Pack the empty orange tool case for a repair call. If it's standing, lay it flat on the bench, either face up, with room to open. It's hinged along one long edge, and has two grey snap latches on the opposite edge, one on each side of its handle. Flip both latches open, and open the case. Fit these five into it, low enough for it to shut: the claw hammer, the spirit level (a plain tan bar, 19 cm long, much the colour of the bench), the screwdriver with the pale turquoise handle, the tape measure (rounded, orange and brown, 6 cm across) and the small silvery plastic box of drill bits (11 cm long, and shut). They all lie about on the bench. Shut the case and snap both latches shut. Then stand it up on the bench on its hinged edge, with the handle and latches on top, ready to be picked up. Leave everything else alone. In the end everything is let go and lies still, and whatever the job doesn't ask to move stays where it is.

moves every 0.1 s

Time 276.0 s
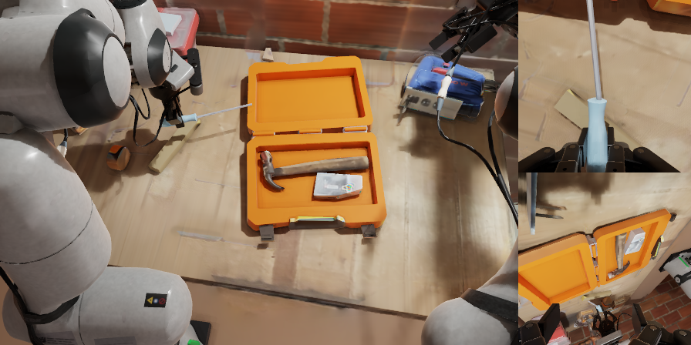C559 R585672427425561474500460408079e600613336 L436709418503600499515498401023e436572323

R493490504498501503500 L536490454501503503490
R495489502498501503500 L535490455501503503490
R497493501499501503500 L535491455501503503490
R500498501499501503500 L535491455501503503490
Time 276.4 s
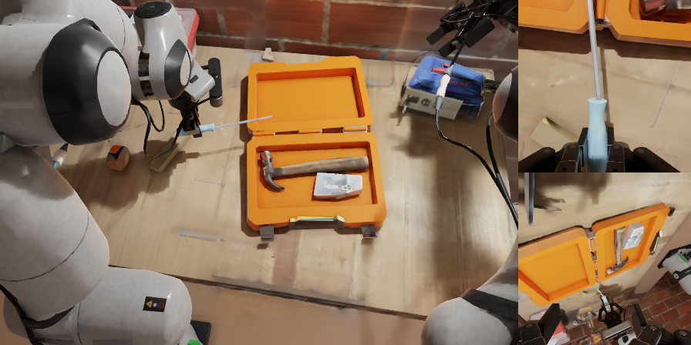C559 R583669427424559473500459409079e600614337 L448709409503600498510498401023e438569317

R501502500 L534492456502503503490
R502503500 L534492456502503503490
R501502500 L534492456502503503490
L533491456502503503490
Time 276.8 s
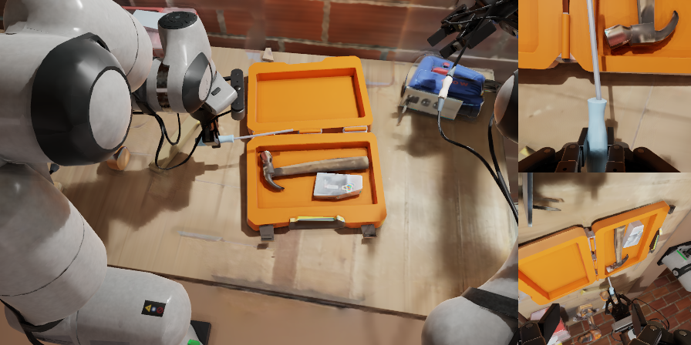C559 R584670428423557473501459409079e601616337 L461709400503600498504498400023e440567312

R498498500 L532491457502503503490
R498498500 L532491457502503503490
R499498499 L531492458502503503490
L531492458503503503490
